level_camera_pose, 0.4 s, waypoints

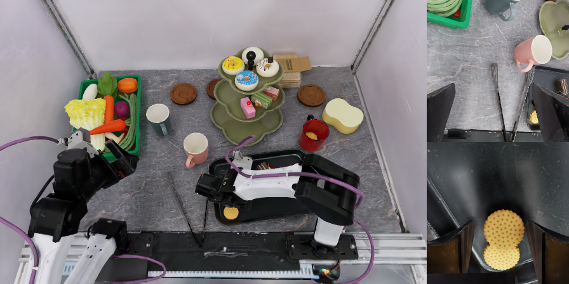R 29 919 322, 14 86 49, 97 -1 -26, 64. L -288 709 347, 9 55 83, 87 -45 20, 92. Camera 940, -4 86 50, 100 5 0
R507730331514586549597499474064 L428677337509555583587455520092

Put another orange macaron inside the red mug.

R508731330513587547597499474029
